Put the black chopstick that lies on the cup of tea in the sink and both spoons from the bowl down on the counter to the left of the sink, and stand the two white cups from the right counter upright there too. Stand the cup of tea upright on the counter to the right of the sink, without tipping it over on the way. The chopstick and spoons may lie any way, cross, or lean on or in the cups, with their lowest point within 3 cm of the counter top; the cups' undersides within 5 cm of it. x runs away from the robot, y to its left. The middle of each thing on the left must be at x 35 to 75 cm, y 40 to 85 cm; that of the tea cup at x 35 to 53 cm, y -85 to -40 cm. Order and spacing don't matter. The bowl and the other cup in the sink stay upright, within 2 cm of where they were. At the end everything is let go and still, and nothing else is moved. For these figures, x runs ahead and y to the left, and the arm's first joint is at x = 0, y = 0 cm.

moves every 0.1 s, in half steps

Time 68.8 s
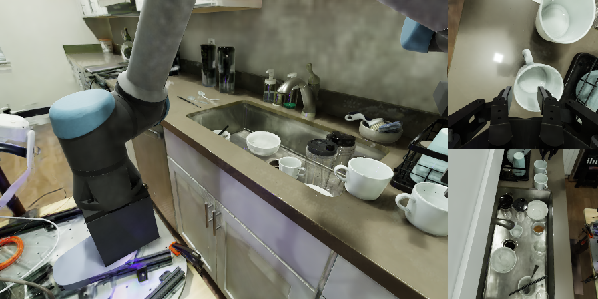C530 R601561324504599509551490586036

R506514465
R504508482
R504506491
R503504494
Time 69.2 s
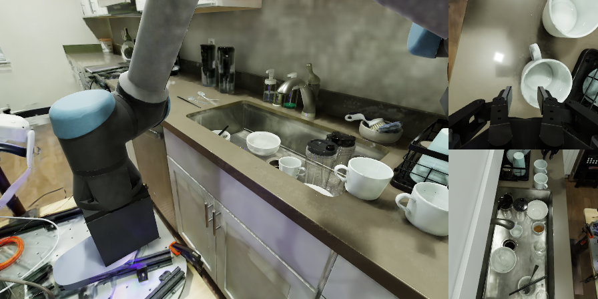C530 R602562321504599509551490586036

R504504495
R504502498
hold
hold
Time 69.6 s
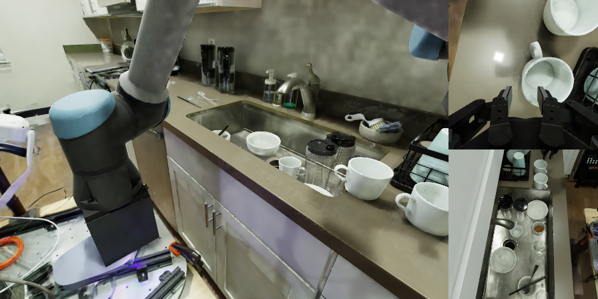C530 R602563320505599509551490586036

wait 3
R498510501
R499520503
R499530503
R497538504
R497542504
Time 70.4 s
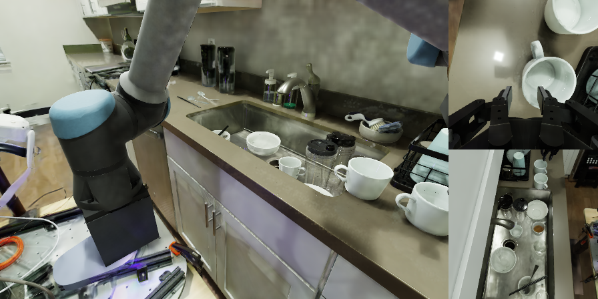C530 R602565320505599509551490586036

R497544504
R497546504
R496546505
R496544505
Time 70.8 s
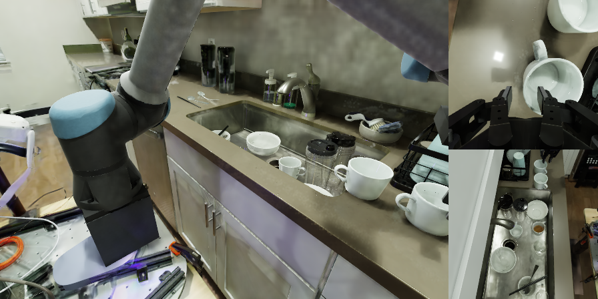C530 R602569320505599509551490586036

R496542505
R497532506
R498524505
R498516505500498500465
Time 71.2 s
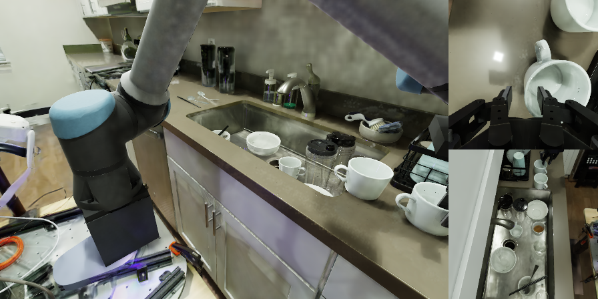C530 R602574320505599509551490586036

R497510504500498500465
R497506504500498500465
R497504504
R497504504500500500481
